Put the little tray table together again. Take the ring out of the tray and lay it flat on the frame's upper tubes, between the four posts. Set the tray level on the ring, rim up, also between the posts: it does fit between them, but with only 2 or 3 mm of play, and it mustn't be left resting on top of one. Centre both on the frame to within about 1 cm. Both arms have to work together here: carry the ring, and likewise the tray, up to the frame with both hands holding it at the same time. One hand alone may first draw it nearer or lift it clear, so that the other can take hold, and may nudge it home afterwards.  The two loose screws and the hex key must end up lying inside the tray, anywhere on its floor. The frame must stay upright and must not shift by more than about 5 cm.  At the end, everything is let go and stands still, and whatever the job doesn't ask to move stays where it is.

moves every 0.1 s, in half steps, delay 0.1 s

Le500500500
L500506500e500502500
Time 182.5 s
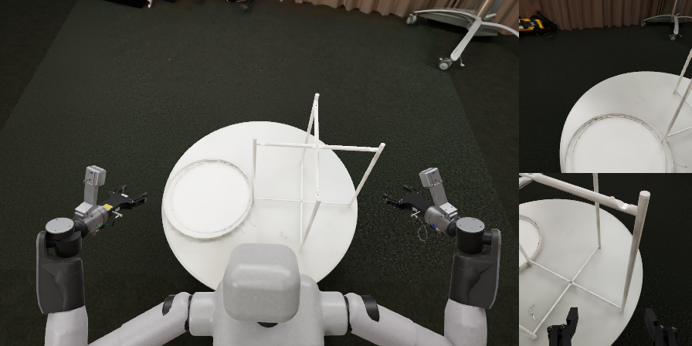C559 R608726366467558575592501540070e625729249 L398723365531557576593500462071e384722242

L500510502e500506500
L503516504500500498500e500508502
L505520505497500496500e501512504
L505526505497502494500e501514504
L507530507e501516504
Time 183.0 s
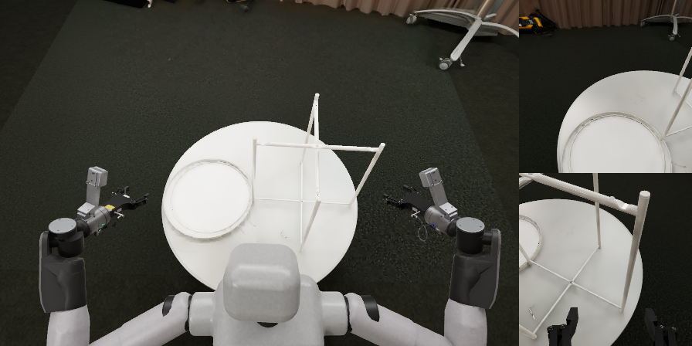C559 R608726366467558575592501540070e625729249 L399727366533557575592498462071e384724243

L511534508497502494500e501520506
L513538508497502494500e501522508
L518540509497504494500e501524508
L524544510497504494500e502524510
L528546514497506492500e502526512
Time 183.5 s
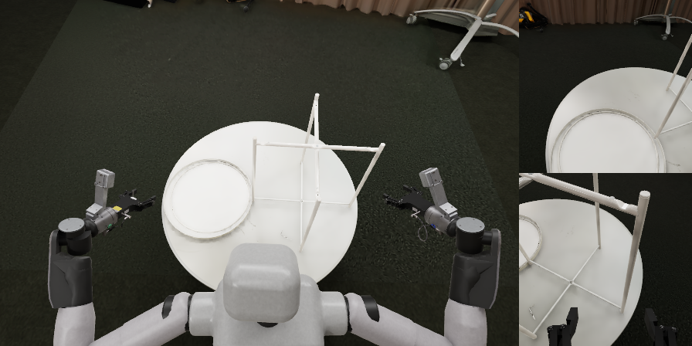C559 R608726366467558575592501540070e625729249 L402737368537557573591493459071e384729245

L533548515497506492500e502528516
L539550514497508492500e503530518
L545550515497510492500e503532520
L555550516497510492500e503532522
L561550517497512492500e504530524
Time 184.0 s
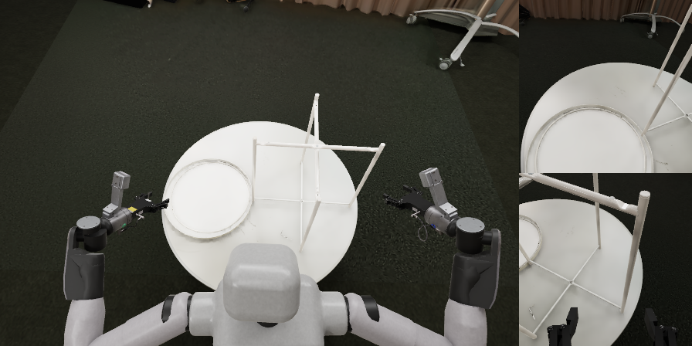C559 R608726366467558575592501540070e625729249 L412750372545557568588486454071e384736249

L567550516497514494500e502530526
L573548515497514494500e504530528
L581546514499516494500e505530532
L587544511499518494500e505530534
L592544508497520494500e504528538
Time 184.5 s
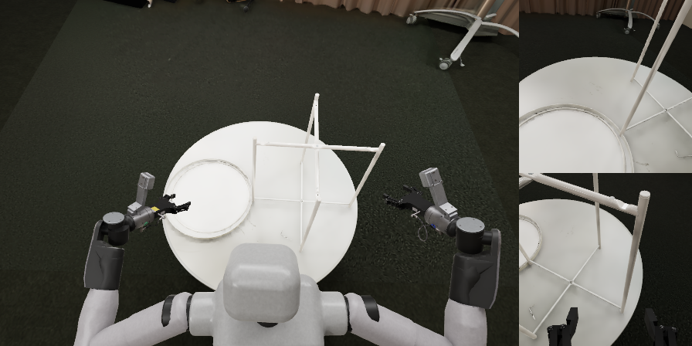C559 R608726366467558575592501540070e625729249 L430762375556557560580481443071e385743257

L596540505497520496500e504526540
L600536503500522498500e505522542
L605534498502524500500e505520544
L606534493500524500500e505518546
L607532487500526500500e505516548
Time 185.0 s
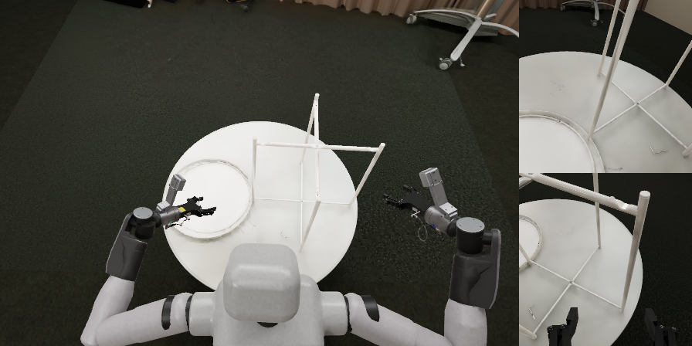C559 R608726366467558575592501540070e625729249 L454773375567557548568479430071e386748267

L607530483502526502500e506512550
L606528477503526504500e506508550
L601528470503528506500e504506550
L596528467503528506500e504502552
L591530461503528508500e506500552
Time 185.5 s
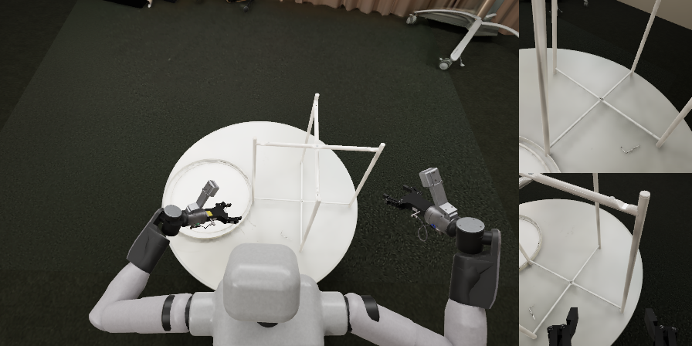C559 R608726366467558575592501540070e625729249 L479781369574559532551483416071e387750279

L584530456504528510500e506496552
L580530453504528510500e504492550
L571532450506528509500e504488550
L561536448506528511500e503486546
L550538448504526514500e505484546
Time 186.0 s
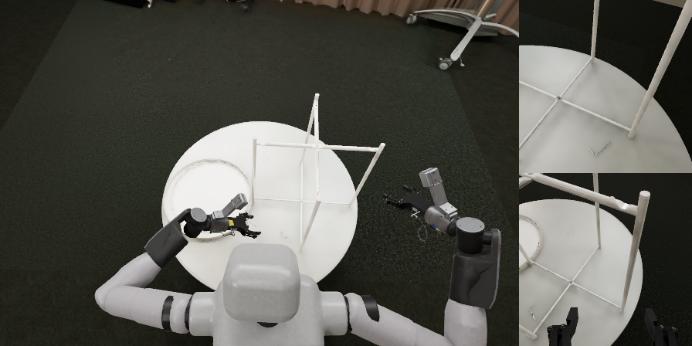C559 R608726366467558575592501540070e625729249 L497790357574565517531490405071e388748291

L542538447504526514500e505482544
L534538446504526514500e505478542
L524542448504524514500e502476538
L514542449504522514500e502474536
L506544450504522515500e501472534
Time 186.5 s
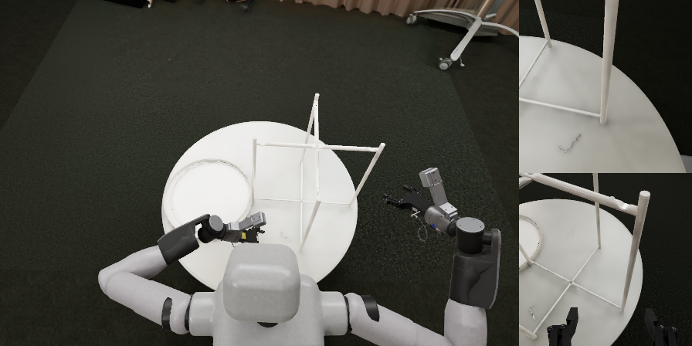C559 R608726366467558575592501540070e625729249 L504801344568573504512495401071e389743300

L499542454504520515500e503472532
L491540457504520514500e502472528
L486540460504518514500e502472526
L480540463502516516500e502472524
L476536465502516516500e501472522
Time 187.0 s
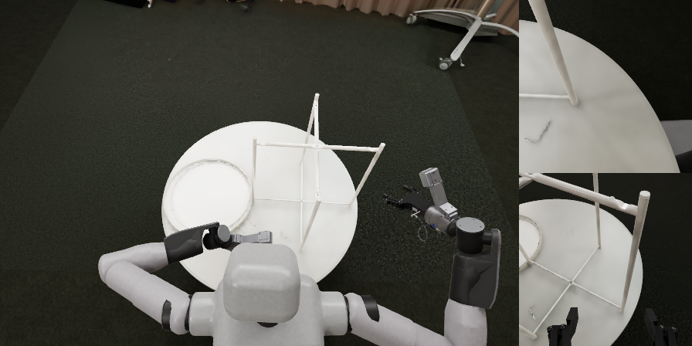C559 R608726366467558575592501540070e625729249 L502811334558581497496499400071e389736307

L475534470504514514500e501472520
L471532472504512512500e501474516
L470530474502512512500e500476514
L470526478502510512500e502478514
L471522482502510510500e502478512
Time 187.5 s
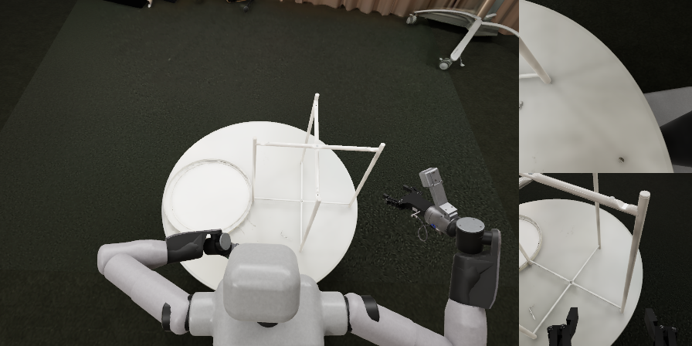C559 R608726366467558575592501540070e625729249 L494819327548587493486500401071e390731311

L475518484501508508500e502480510
L476516488501506508500e501484508
L480514489501506506500e501488506
L485510492501504506500e501490506
L489508494e501492504
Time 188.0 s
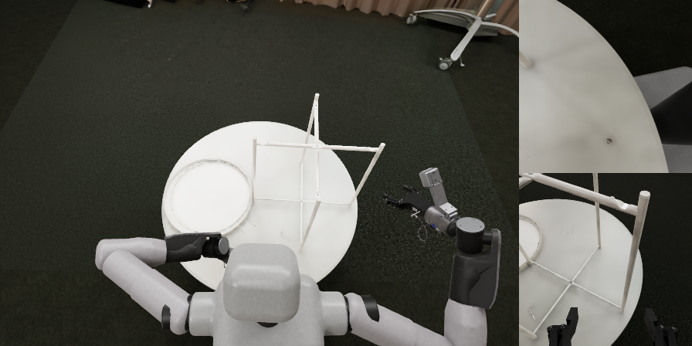C559 R608726366467558575592501540070e625729249 L489823324542590491481500402071e390727313

L493504495e501494504
L497502496e500498502
hold
hold
hold
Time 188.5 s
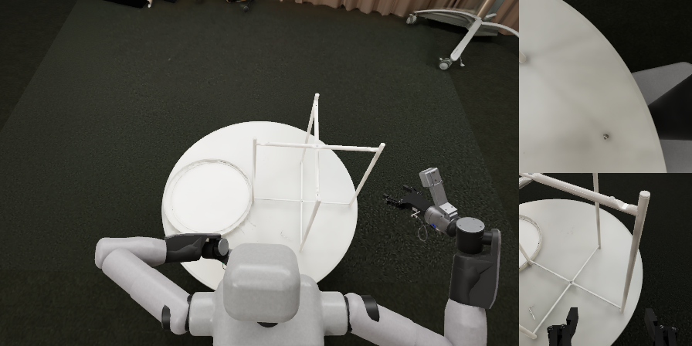C559 R608726366467558575592501540070e625729249 L488824324541591492480500402071e391727314

hold
L512508496500502500460
L523516494500502500460
L547540489500502500466
L562560484500500500486
L558572481498500500495
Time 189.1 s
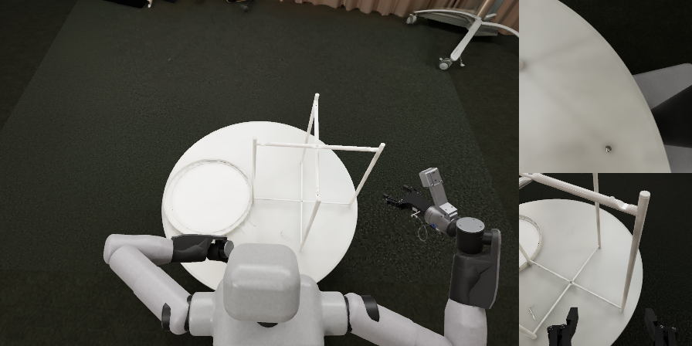C559 R608726366467558575592501540070e625729249 L496831323541591492480501402027e396732318

L544574483
L523560490
L511542492
L502524498
L500514498
